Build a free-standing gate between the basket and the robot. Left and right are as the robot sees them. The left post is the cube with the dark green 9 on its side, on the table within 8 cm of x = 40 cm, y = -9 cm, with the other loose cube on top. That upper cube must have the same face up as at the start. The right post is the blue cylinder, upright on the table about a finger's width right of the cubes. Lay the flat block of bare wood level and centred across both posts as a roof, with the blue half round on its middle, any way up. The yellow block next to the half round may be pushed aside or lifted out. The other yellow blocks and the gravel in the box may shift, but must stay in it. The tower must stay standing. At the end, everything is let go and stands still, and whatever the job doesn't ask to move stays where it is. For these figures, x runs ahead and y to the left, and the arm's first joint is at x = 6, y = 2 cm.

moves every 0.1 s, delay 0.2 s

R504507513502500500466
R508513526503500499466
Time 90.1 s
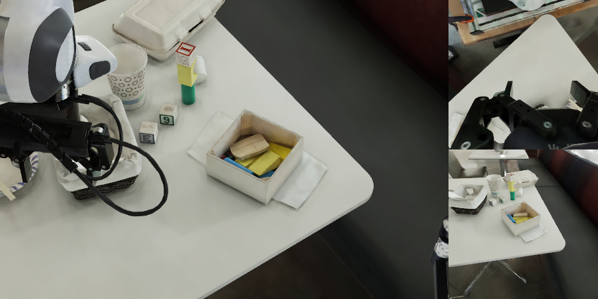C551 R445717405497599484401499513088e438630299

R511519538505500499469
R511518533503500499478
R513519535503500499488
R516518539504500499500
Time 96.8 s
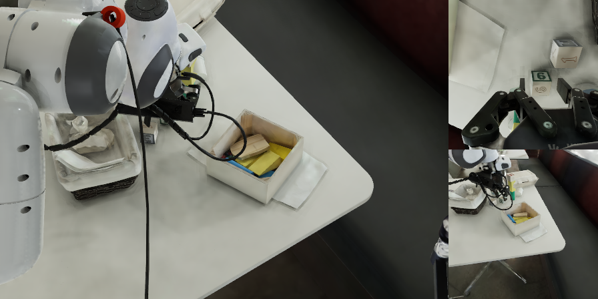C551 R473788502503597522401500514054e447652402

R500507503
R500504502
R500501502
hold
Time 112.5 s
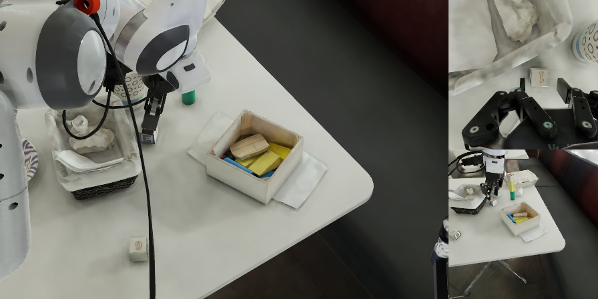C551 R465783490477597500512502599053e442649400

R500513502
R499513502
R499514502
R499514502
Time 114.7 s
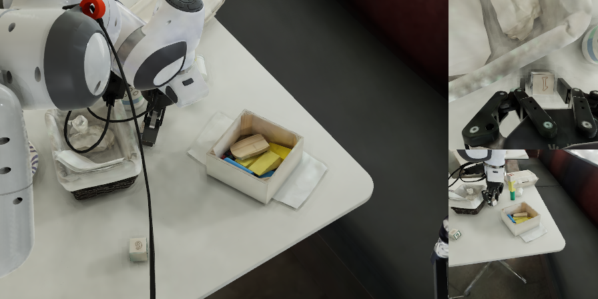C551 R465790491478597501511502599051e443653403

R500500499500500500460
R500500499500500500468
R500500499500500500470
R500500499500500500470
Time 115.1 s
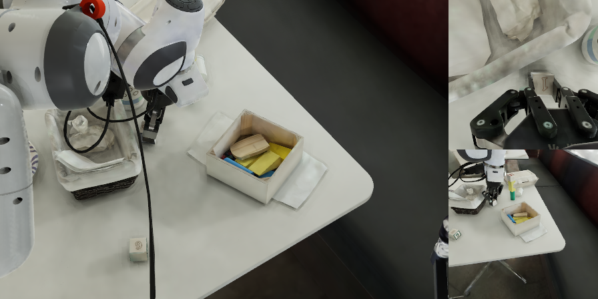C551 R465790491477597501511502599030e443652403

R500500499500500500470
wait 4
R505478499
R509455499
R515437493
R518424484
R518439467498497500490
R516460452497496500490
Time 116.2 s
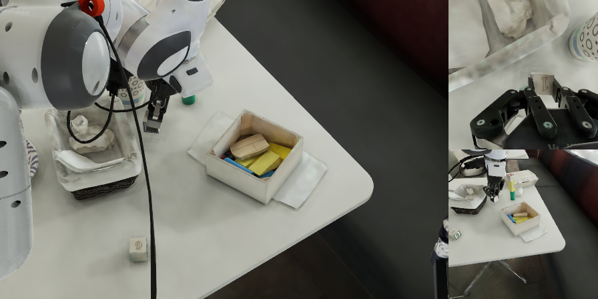C551 R469778493478597504511499599030e443648399

R514480441496495500490
R512493437496494500490
R512496437496494499490
R513495440498494499490
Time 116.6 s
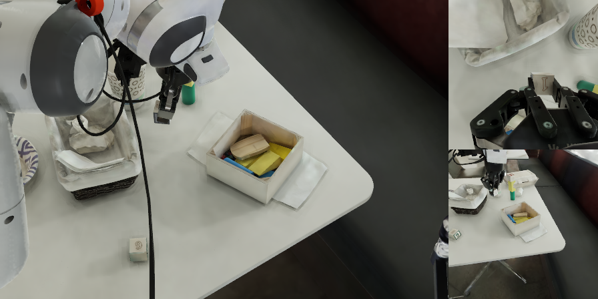C551 R474770482477597503509499600030e445640391

R509493456499495498490
R506492457499495498490
R503492454499495498490
R502493448500494498490
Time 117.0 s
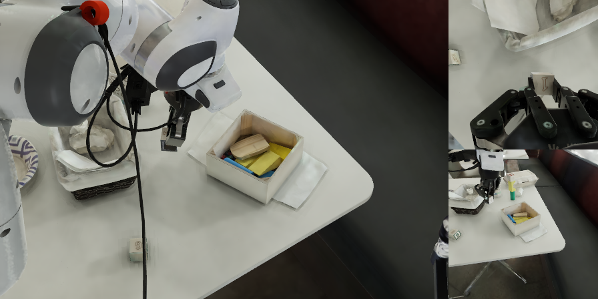C551 R477771468476597500504501600030e446635384

R502493459500496499490
R498492457500496499490
R494492455500495498490
R491493450500494498490
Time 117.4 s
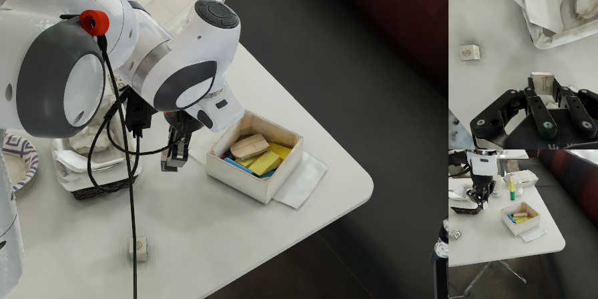C551 R477771457476597499500501600030e446631378

R493493460500495498490
R489492460501496499490
R486492459501495499490
R482493454501495498490
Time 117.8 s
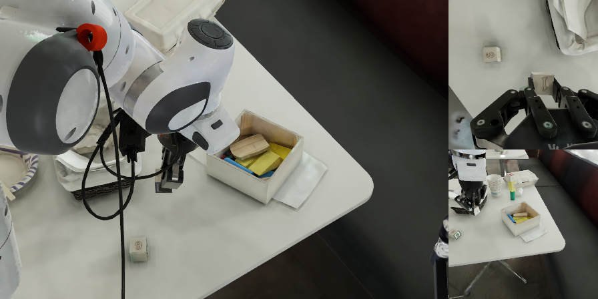C551 R475771446476597498496501600030e446628371

R486492464500496498490
R484493464501496498490
R483494467501496499490
R483497467501496499490
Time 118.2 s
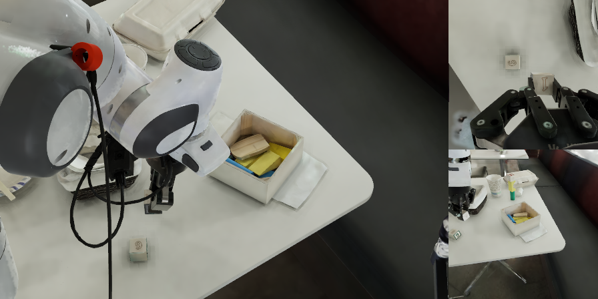C551 R470772435477597497492501600030e446625363

R484497470501496499490
R489496478501496498490
R493500486501497498490
R496503493
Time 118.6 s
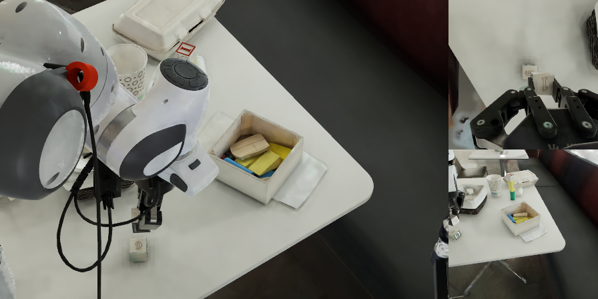C551 R466773427476597497490501599030e445623357

R498506496
R499507498
R499509500
R499510501
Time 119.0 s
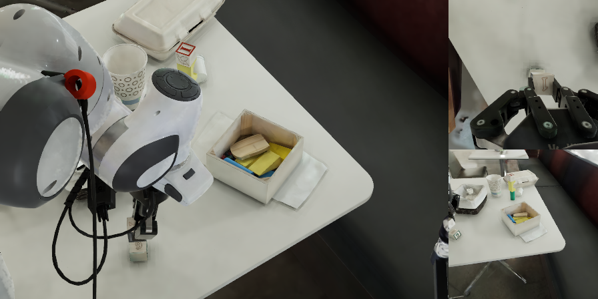C551 R465774424478597497488500599030e445623356

R499511501
R499510501
R499507502
R500504502
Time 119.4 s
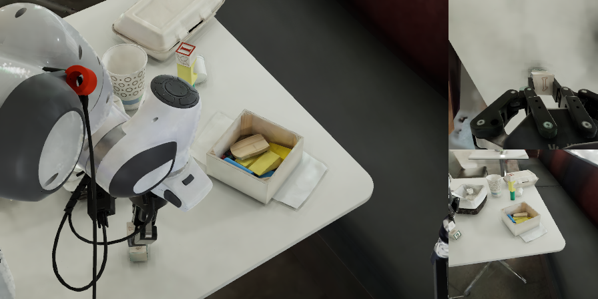C551 R465777423478597497487500599030e445623357

R500502503
R500501503
R500501503
R500501502
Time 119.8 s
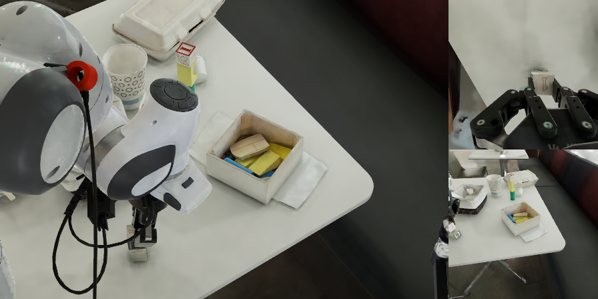C551 R465778423478597497487500599030e445623359

R501500502
R502500501
R502500501
R502500501
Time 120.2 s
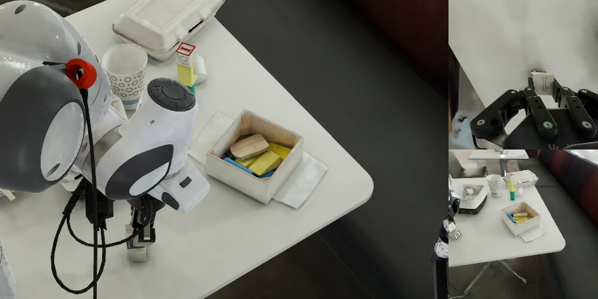C551 R464778424478598497487500599030e445623359

hold
hold
hold
hold
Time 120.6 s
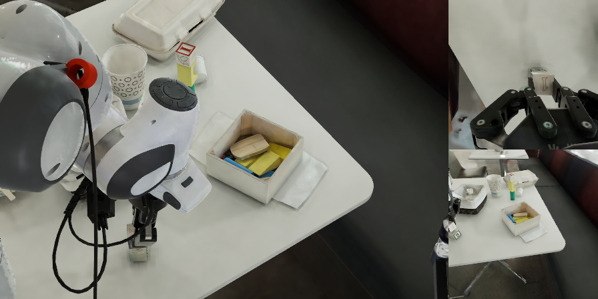C551 R465778424478598497487500599030e445624360

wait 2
R499503500500501501490
R499506500
R499509500500502500490
R500509500
R500509501
R500510501
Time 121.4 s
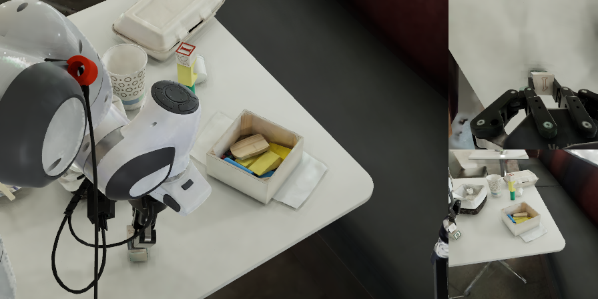C551 R464780424477597497490500599030e445624361

R500509502
R500507502
R500504502
R500502502
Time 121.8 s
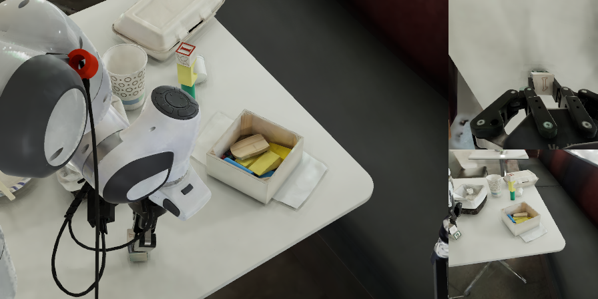C551 R464782424477597497490501600030e445625364

hold
hold
hold
hold
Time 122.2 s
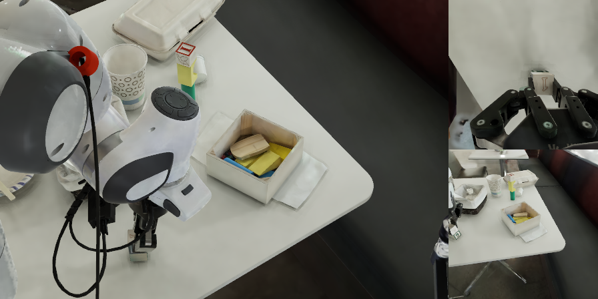C551 R465782424478597497490500599030e445625365

hold
hold
R501500498
R501500498
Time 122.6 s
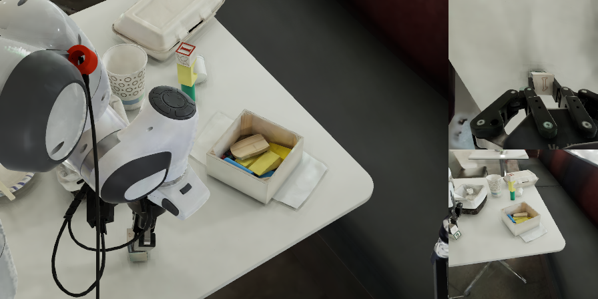C551 R464782424478598497489500599030e444625365

R501500498
hold
hold
hold
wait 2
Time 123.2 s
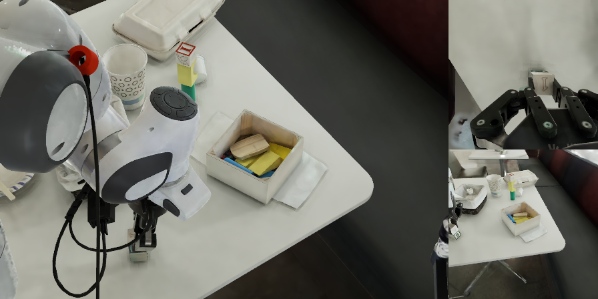C551 R465782424478598498490500599030e445625365

R499500499500500500522
R499500499500500500522
R499500499500500500522
R500499500500500500514
R500499501500500500505
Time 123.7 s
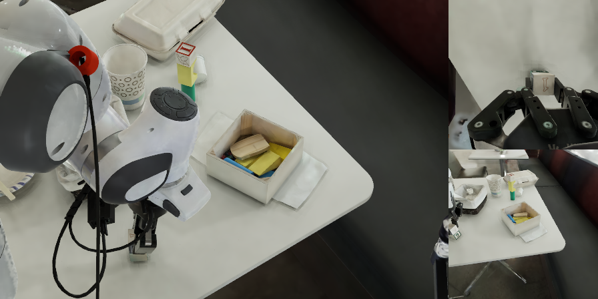C551 R464783424478598497490500599046e445625365

hold
hold
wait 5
R504476503500500500516
R508453505500499500516
